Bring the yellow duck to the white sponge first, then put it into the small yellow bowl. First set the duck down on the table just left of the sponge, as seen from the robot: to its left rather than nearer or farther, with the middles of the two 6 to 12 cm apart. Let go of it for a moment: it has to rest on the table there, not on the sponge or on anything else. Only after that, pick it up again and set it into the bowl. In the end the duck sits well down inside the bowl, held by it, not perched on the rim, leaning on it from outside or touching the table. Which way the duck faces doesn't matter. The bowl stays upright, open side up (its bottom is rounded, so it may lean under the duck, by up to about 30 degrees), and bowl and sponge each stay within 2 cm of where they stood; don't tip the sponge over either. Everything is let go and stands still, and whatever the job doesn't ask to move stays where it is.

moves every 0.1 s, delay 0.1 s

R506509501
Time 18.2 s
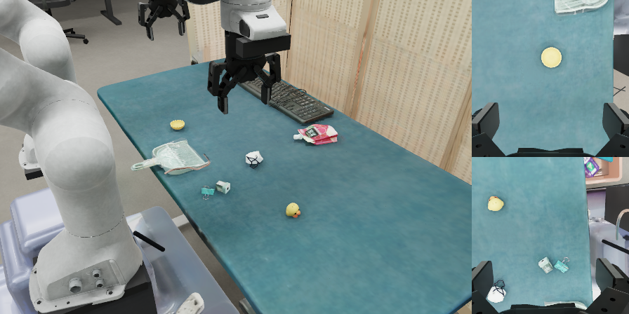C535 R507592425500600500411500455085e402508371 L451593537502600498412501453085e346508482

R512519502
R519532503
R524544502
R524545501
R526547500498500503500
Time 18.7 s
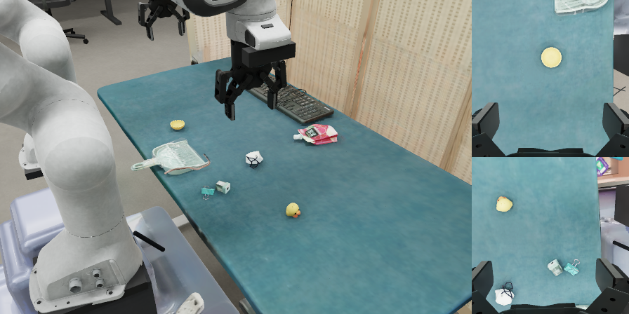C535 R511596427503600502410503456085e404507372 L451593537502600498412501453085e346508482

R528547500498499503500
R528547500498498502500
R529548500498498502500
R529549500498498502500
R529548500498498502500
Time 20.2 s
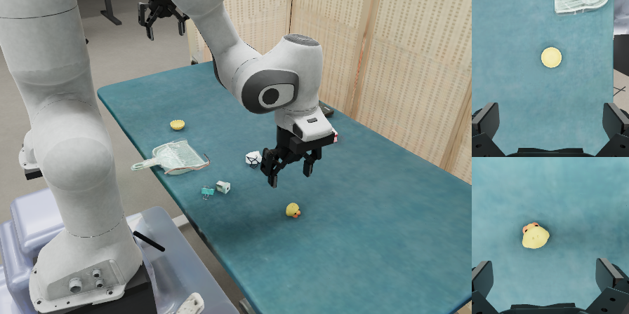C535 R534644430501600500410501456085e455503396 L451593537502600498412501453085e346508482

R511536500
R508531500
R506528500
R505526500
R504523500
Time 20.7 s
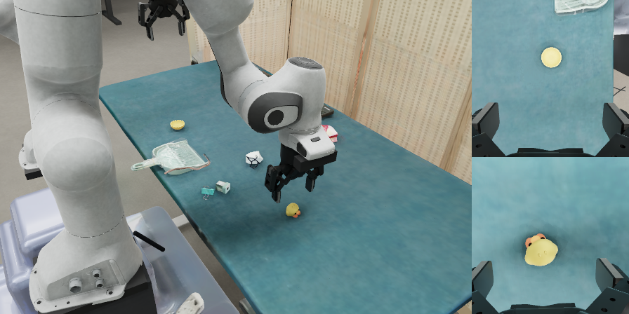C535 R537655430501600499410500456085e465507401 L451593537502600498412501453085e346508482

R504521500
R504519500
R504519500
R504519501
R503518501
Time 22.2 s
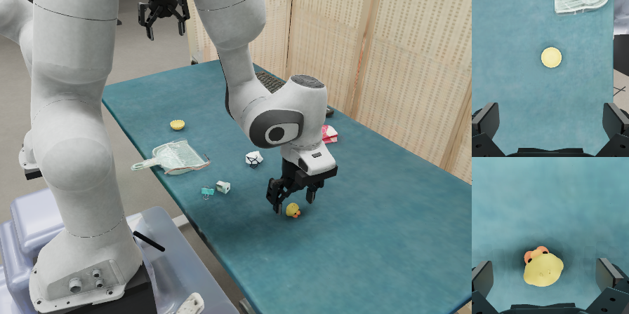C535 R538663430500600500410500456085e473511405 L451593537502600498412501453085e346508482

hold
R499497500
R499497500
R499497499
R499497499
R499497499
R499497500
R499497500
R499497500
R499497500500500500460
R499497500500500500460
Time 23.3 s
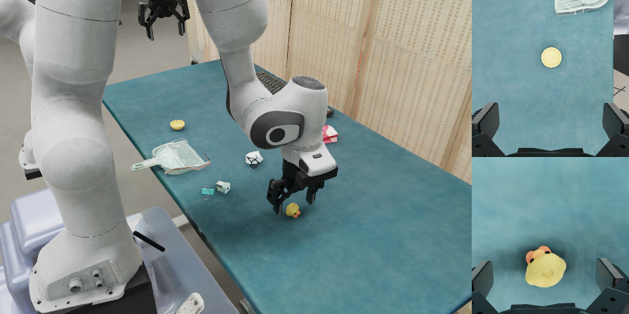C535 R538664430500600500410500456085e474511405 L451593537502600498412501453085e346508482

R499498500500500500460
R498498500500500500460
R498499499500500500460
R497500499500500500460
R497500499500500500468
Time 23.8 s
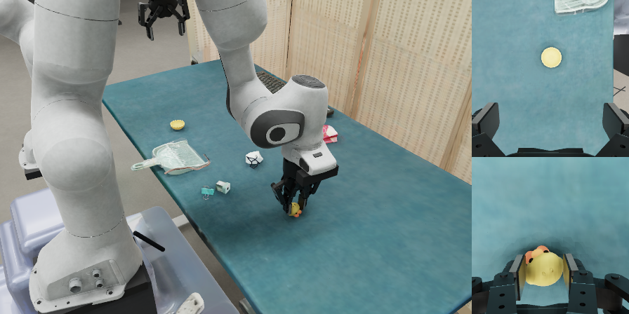C535 R539663430500600500410500456029e473511405 L451593537502600498412501453085e346508482

R497500499500500500475
R497500499500500500475
R498500499500500500475
hold
hold
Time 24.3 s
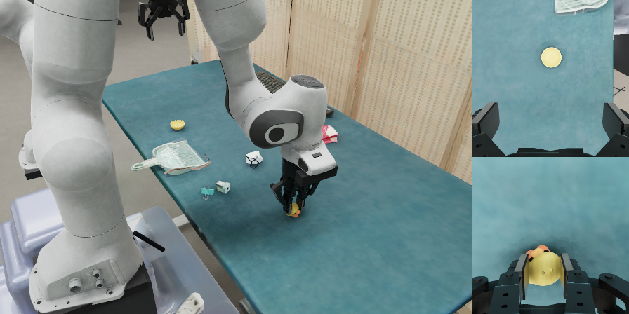C535 R538663430500600500410500456026e473511404 L451593537502600498412501453085e346508482

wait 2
R501491500
R501482500
R499469504
R495458506
R488458518
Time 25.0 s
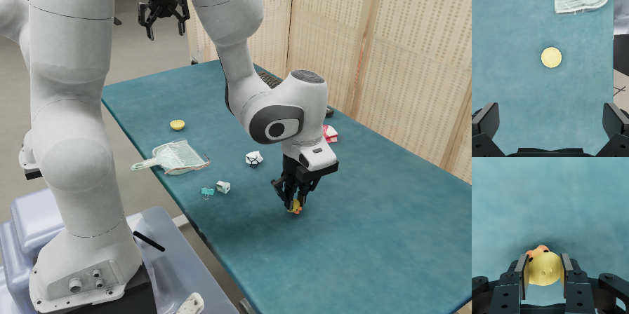C535 R539659431501600501410501456026e470509403 L451593537502600498412501453085e346508482

R483462528
R478469537
R481481529
R481491529497501501490
R482498530497501501490
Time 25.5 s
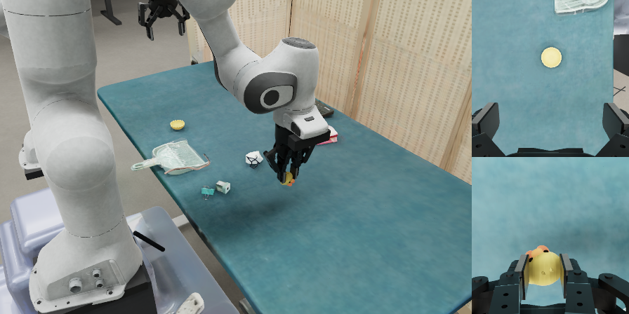C535 R533646442501600503411502454025e459504401 L451593537502600498412501453085e346508482

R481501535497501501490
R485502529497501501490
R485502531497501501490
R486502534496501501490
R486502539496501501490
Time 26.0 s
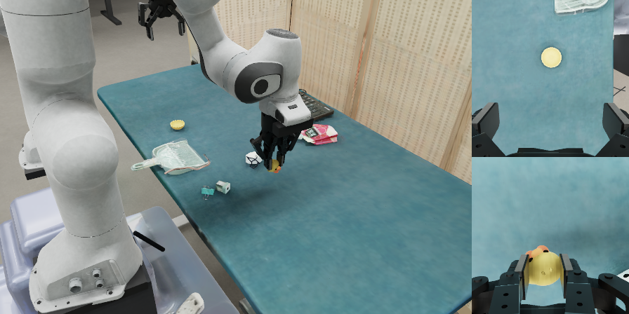C535 R526646454500600503411502454025e457504403 L451593537502600498412501453085e346508482

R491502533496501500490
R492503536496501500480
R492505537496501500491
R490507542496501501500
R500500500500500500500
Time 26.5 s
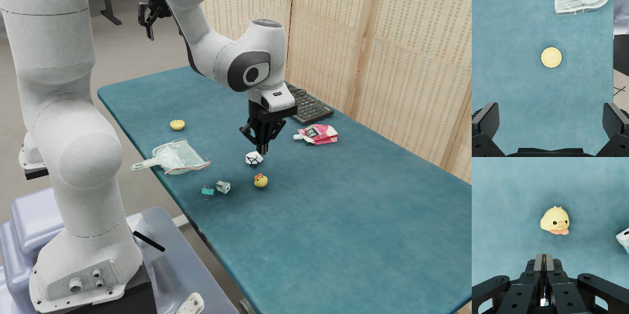C535 R519644466501600504411502455001e455504405 L451593537502600498412501453085e346508482

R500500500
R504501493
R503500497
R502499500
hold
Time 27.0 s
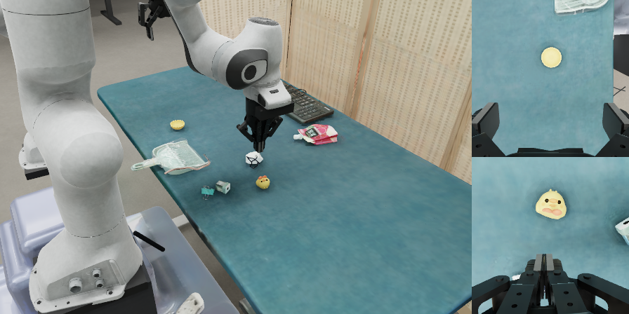C535 R518644468500600504411502455001e455504406 L451593537502600498412501453085e346508482

R504504491499505500540
R507510483498509500540
R510521474498512500540
R511528471497513500540
R511531474497512500540
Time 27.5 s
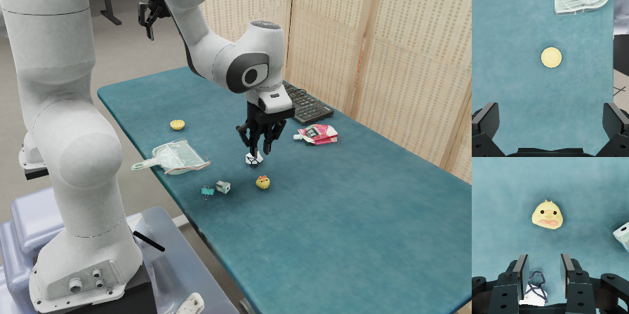C535 R519646464500600503408501461034e456504406 L451593537502600498412501453085e346508482

R509534483497509500528
R509535491498506500514
R508533496498504500500
R507531498498503500500
R507527499497502499500
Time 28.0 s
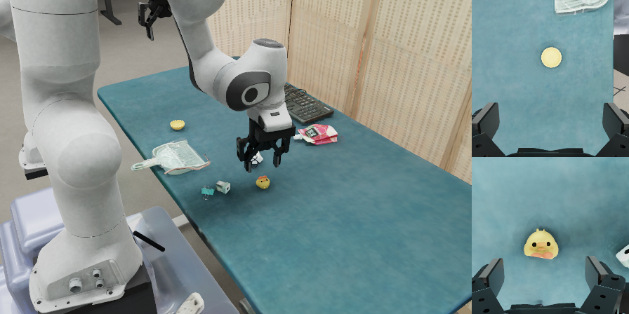C535 R519654458500600502405500469068e460506407 L451593537502600498412501453085e346508482

R508523499497502499500
R508521500497502499500
R508520500
R509521501
R509519502
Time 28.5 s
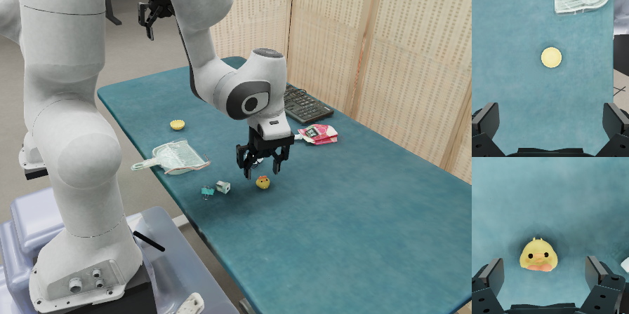C535 R519658457500600502404500470068e463508409 L451593537502600498412501453085e346508482

R508517502
R508514503
R509513503
R509512503
R509512503
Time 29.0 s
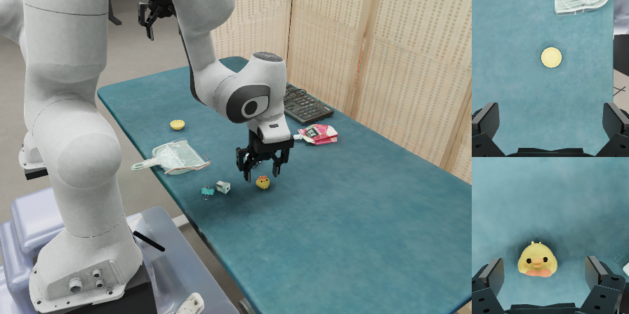C535 R519660456500600502404500471068e465509411 L451593537502600498412501453085e346508482

R507511503
R505509503
R503506503
R501502502
hold
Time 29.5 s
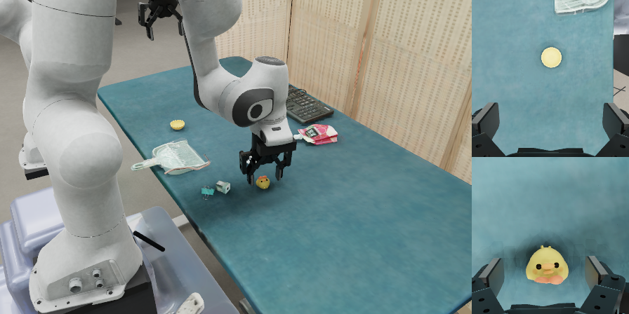C535 R522664457500600500404500471068e468511413 L451593537502600498412501453085e346508482

R499496499
R499496498
R499496498
R499496498
R499496499
R498496499
R498496499
R498496499
R498496498
R497497498
R497499497
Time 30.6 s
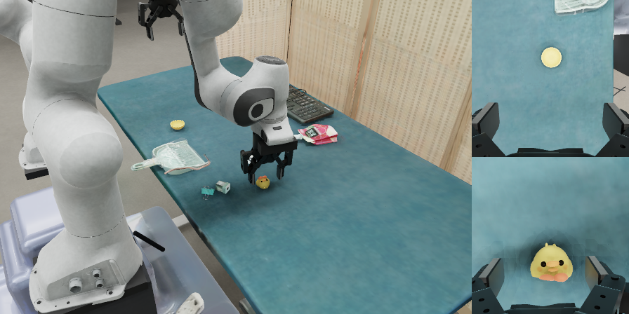C535 R522663458501600500404501471068e468511413 L451593537502600498412501453085e346508482

R497500497
R498500498
hold
hold
hold
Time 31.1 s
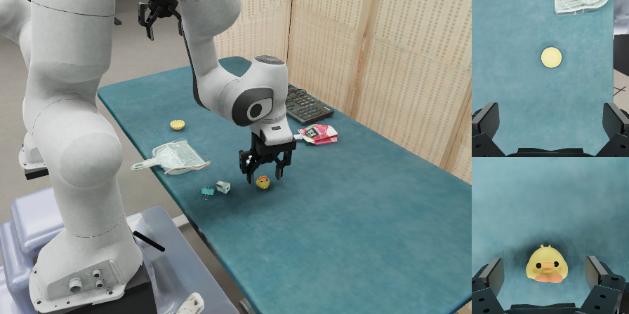C535 R521663457501600500404501471068e467511413 L451593537502600498412501453085e346508482

hold
R500500500500500500460
R500500500500500500460
R500500500500500500460
R500500500500500500460
R500500500500500500464
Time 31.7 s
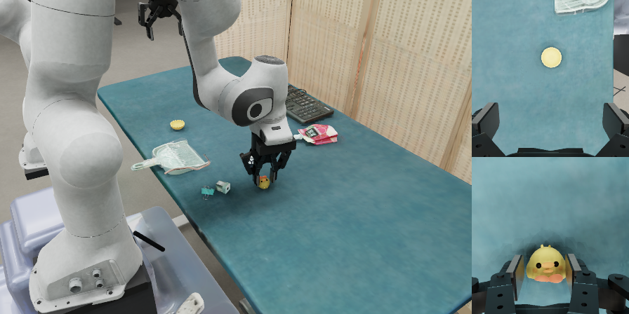C535 R521663457501600500404501471032e467511413 L451593537502600498412501453085e346508482

R500500500500500501472
R500501500500500501474
R500501500500500501474
R500501500500500501474
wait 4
R500492500
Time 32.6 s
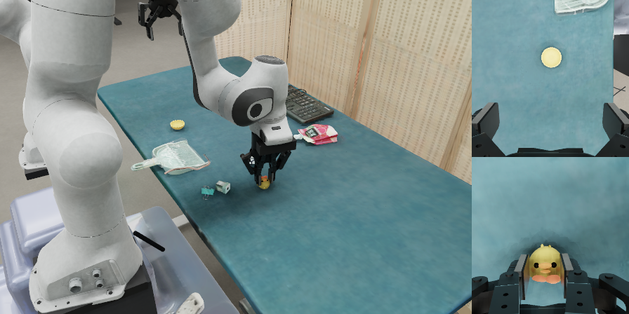C535 R521663457501600500404500471026e467510412 L451593537502600498412501453085e346508482

R500484500
R500471504
R499460509
R493455526
R487454541
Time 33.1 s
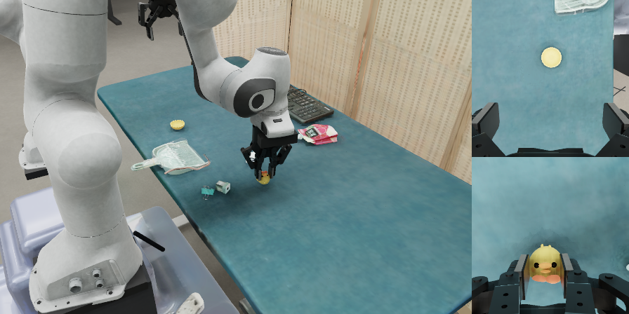C535 R521656457499600498404499471026e463508410 L451593537502600498412501453085e346508482

R483467550
R480481555502502499490
R480493553502503500490
R482501552
R484505552
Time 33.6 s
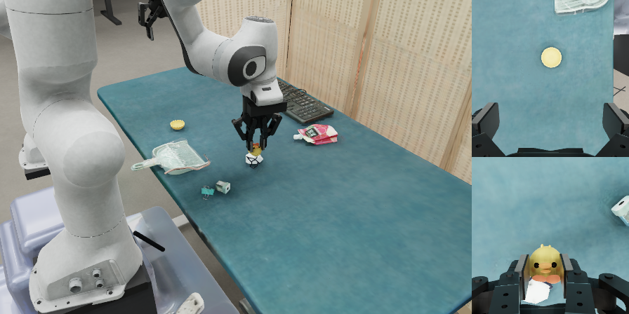C535 R516645471501600499405500469026e456505408 L451593537502600498412501453085e346508482

R486507552
R487512554
R487515556
R488516555
R490526550
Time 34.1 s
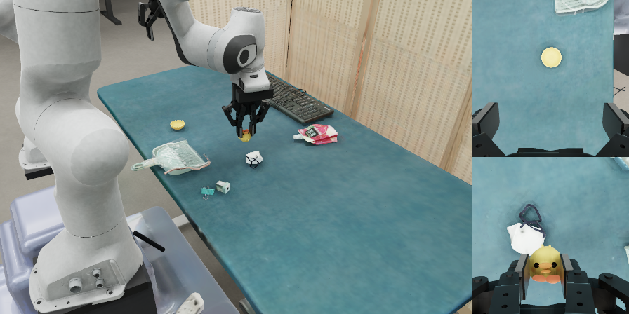C535 R509644486500600500404500470025e456506413 L451593537502600498412501453085e346508482

R492534543
R495538536
R498536530
R501534524
R504530519
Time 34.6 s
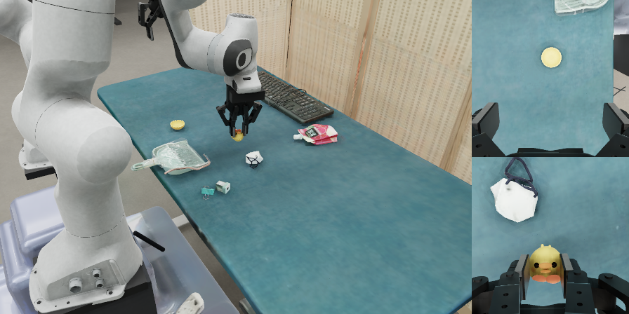C535 R504652498498600499404498471025e461512422 L451593537502600498412501453085e346508482

R505527515501500497490
R505523514501500497490
R505521513501501497490
R505520513502501497490
R505520513502501496490
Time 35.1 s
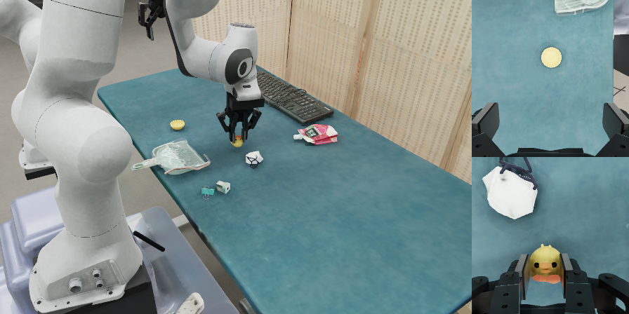C535 R504657500497600498404497471025e464515426 L451593537502600498412501453085e346508482

R505521512502501496490
R505519511501501496490
R504516511501501497490
R505513511501501497490
R505511512502501497490
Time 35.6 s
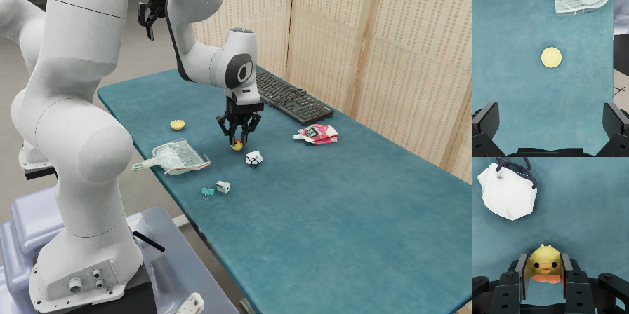C535 R503660500497600498404497471025e465517428 L451593537502600498412501453085e346508482

R505511512502501497490
R505511511502500497490
R503510509
R502508506
R502505504
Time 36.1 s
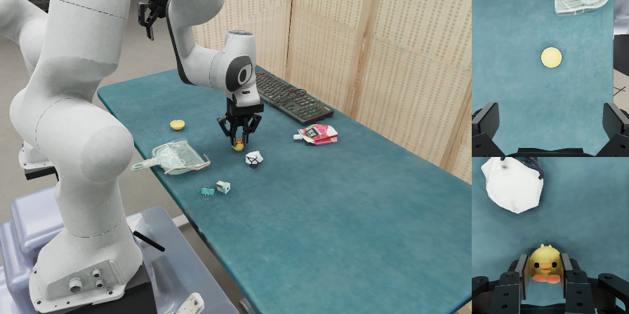C535 R504662502500600500404500471025e466518429 L451593537502600498412501453085e346508482

R502502502
R502502502
R502502502
R502502502
R502502502
R502502502
R502502502
R502502502
R502502502
R502502502
R502502502500501500535
R502502502500501500535
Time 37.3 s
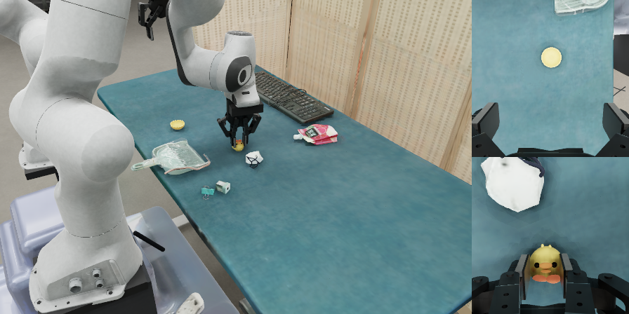C535 R504663502500600500404500471025e466519430 L451593537502600498412501453085e346508482

R502502502500501500535
R501502502500500500527
R500500500500500500513
R499498499
R499496498
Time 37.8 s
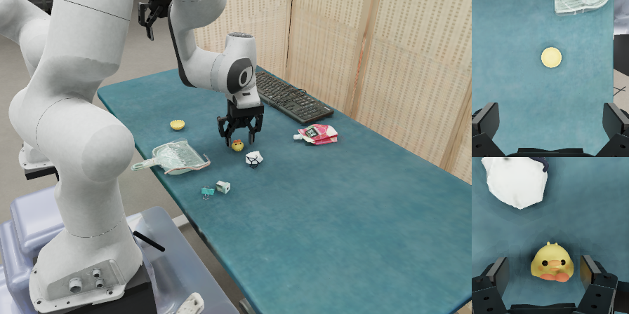C535 R505664503500600500404500472060e467520431 L451593537502600498412501453085e346508482

R499496498
R499496498
R499496498
R499496498
R499496498
R499486498500500500526
R499477498500500500526
R498462493500500500525
R497451487499500500512
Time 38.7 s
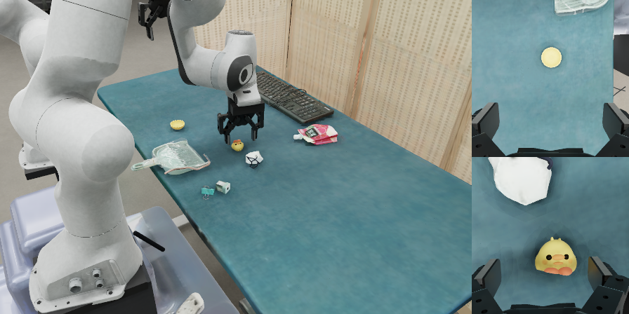C535 R506661504501600501404501472079e465518429 L451593537502600498412501453085e346508482

R495442474
R493437463
R492439451
R491442443500499504500
R490447438500499504500
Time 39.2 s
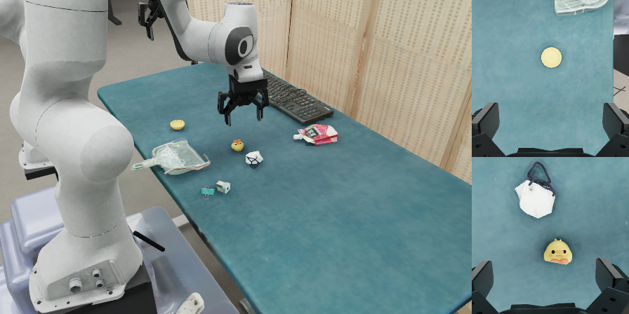C535 R508641498504600500404504472085e457509417 L451593537502600498412501453085e346508482

R489450436500499504500
R488453436500499504500
R488454437501499504500
R489455437502499504500
R489455438502499504500
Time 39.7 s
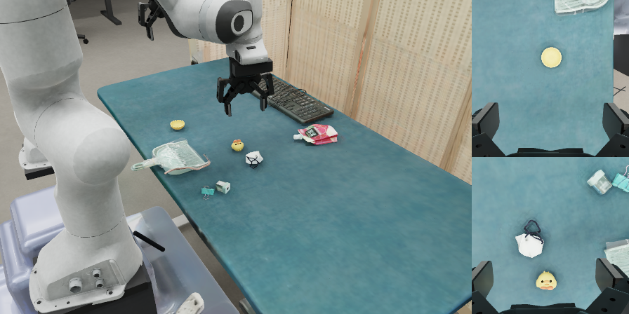C535 R509622477504600498404503472085e442501398 L451593537502600498412501453085e346508482

R489455438502499504500
R488455439502499504500
R488455441503498504500
R488456442503498503500
R488460447503498503500
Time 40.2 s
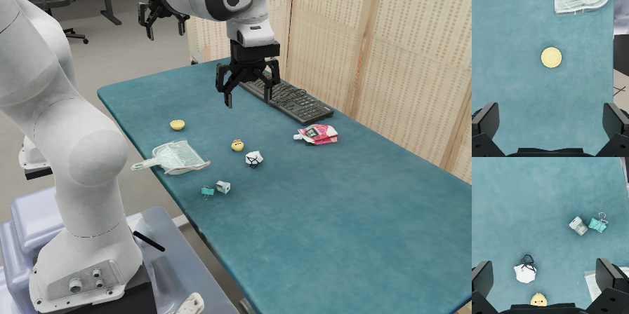C535 R510605455503600498404502473085e426500380 L451593537502600498412501453085e346508482

R489465451502498503500
R490478466501498502500
R491490480501497502500
R492500490500497502500
R492505494499497502500
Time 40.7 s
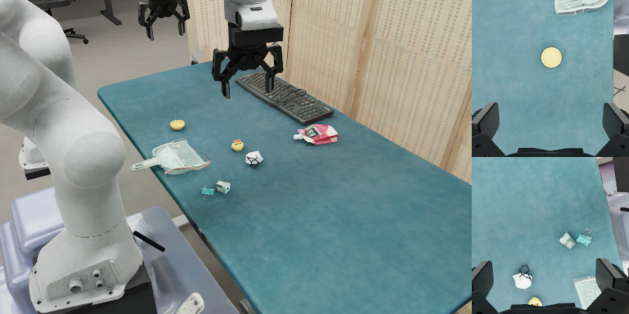C535 R509593442502600501403502474085e415504370 L451593537502600498412501453085e346508482

R493505495499497502500
R494504496499497502500
R495502496500497502500
R497500497
R498499499
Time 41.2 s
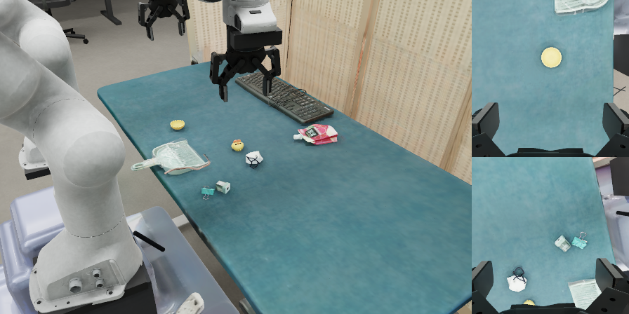C535 R508594441501600500404500472085e414504370 L451593537502600498412501453085e346508482

R498499500
R497499502
R497499502
R497499503
R498499502
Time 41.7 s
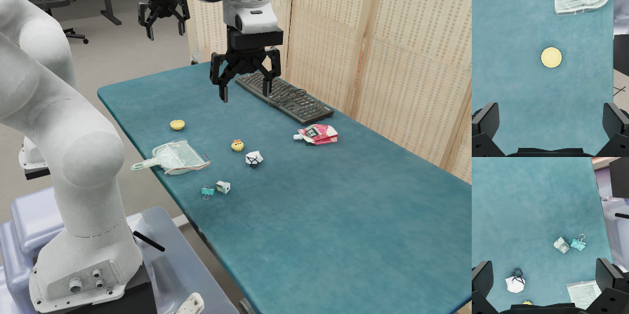C535 R508594440500600499404500471085e414504370 L451593537502600498412501453085e346508482

hold
hold
hold
hold
hold
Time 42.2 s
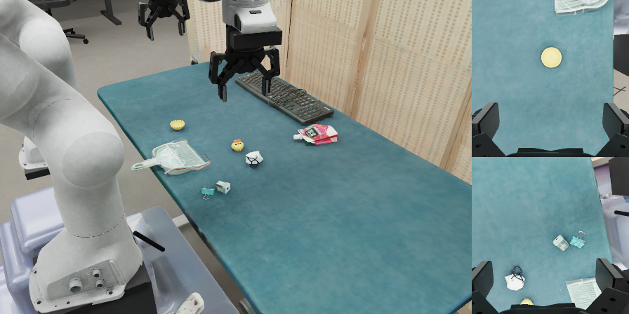C535 R507594441500600500404500471085e413504370 L451593537502600498412501453085e346508483

L508507495500501500500
L516515489500503500500
L526524483500504500500
L534531478500504501500
L536534477
L537535476499502501500
L538535476
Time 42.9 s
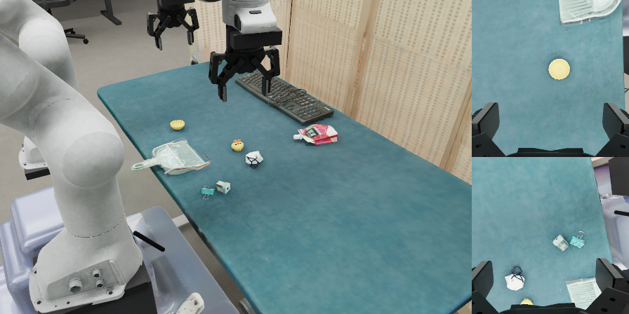C535 R507594441500600500404500471085e413504370 L459600532502600500409501458085e351505486

L539535476499501501500
L530527481
L532526481498500501500
L534525481498501500500
L539528478
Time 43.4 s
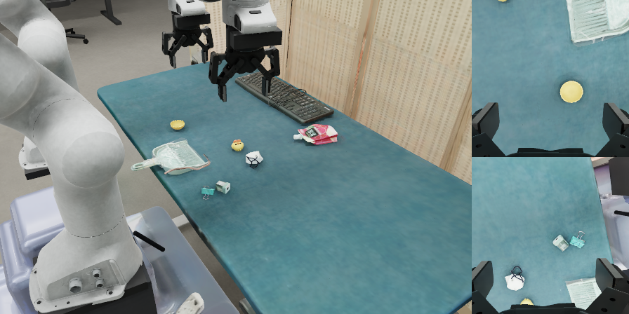C535 R507594441500600500404500471085e413504370 L469610525501600500408501462085e363501490

L532524481
L533526480499500501500
L535528479499501501500
L539531477
L533526481
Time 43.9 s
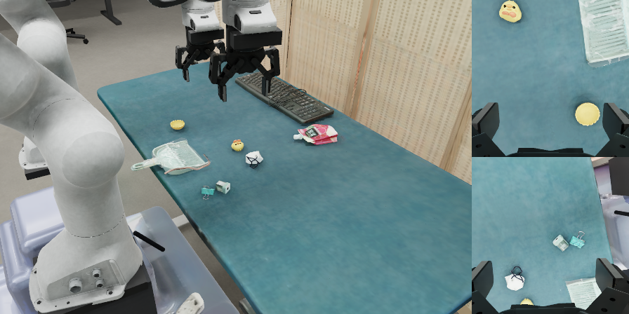C535 R507594441500600500404500471085e413504370 L479619518501600500407501464085e376500494

L533529481499501501500
L534530482
L536534481500502500500
L530528485
L530532485
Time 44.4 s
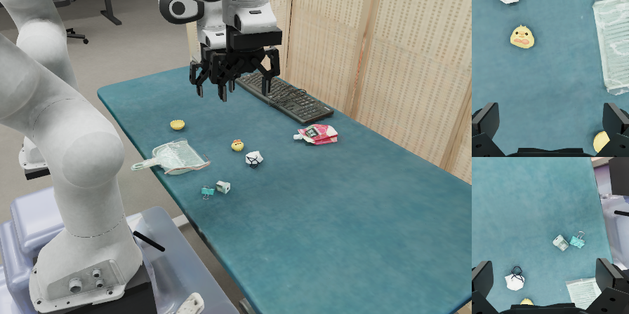C535 R507594441500600500404500471085e413504370 L488628511501600499406500466085e390500498

L530535485501501501500
L533539483501502501500
L528532485
L526537486
L525540488
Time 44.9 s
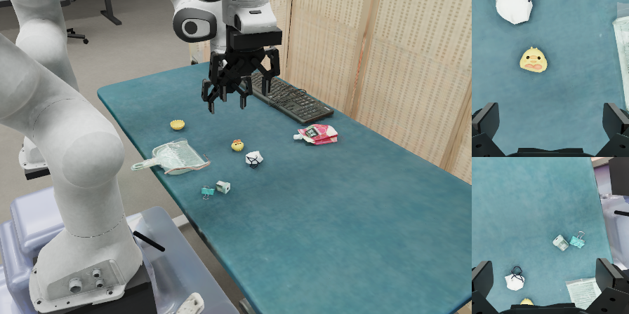C535 R507594441500600500404500471085e413504370 L496639506500600500405500469085e404504502

L524543489
L521537490
L517536493
L513532497
L511529499
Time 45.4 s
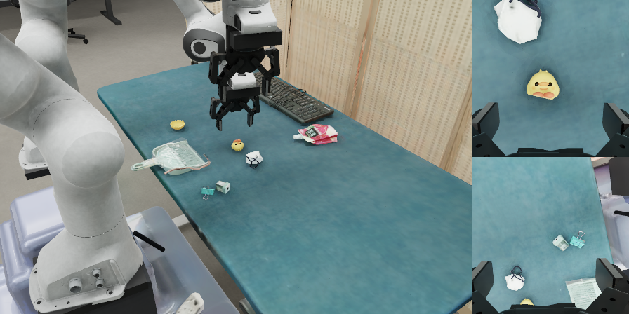C535 R507594441500600500404500471085e413504370 L501651502499600499405499470085e416509505

L509526500
L508522500
L508519500
L508516500
L508515500
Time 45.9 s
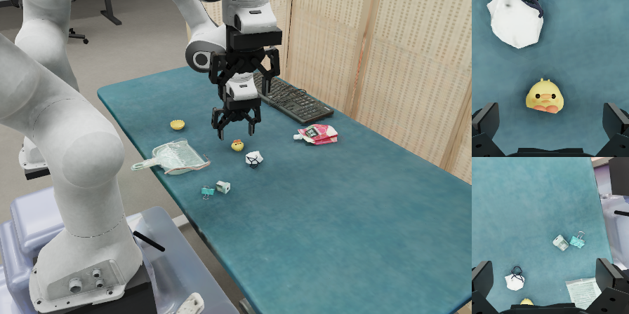C535 R507594441500600500404500471085e413504370 L502658502499600499405498470085e422513506

L508515500
L507516500
L507514500
L507511500
L507508501
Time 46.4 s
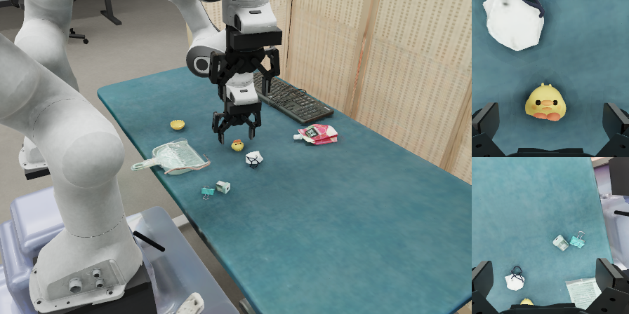C535 R507594441500600500404500471085e413504370 L502662502499600499405498470085e425514507

L507506501
L506505501
L505505500
L503504500
L502503500
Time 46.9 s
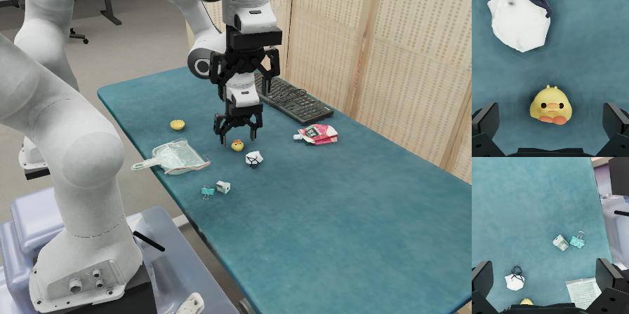C535 R507594441500600500404500471085e413504370 L504663502499600500405499469085e426515507

hold
hold
hold
hold
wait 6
L499499500500500500460
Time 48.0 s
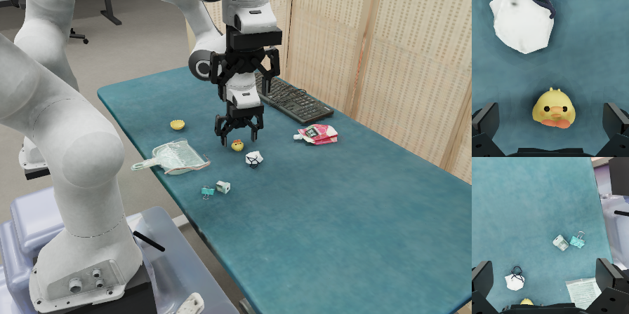C535 R507594441500600500404500471085e413504370 L504664502500600500405500469085e427516507

L499499500500500500460
L499499500500500500460
L499499500500500500460
L499499500500500500460
L499499500500500500460
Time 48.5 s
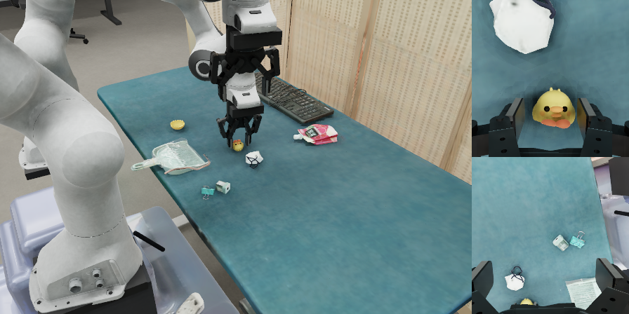C535 R507594441500600500404500471085e413504370 L504664502500600500405500469040e427516507

L499499500500500500465
L499499500500500500469
L499499500500500500469
L499499500500500500469
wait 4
L499490500
L499482500
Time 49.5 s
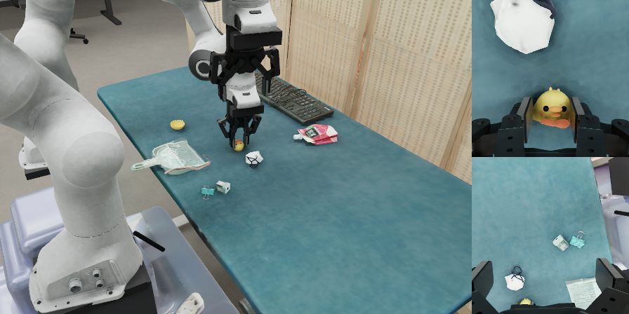C535 R507594441500600500404500471085e413504370 L505663502500600500405500469031e426516507

L495469501
L490460503
L478460508
L468464514
L460470519
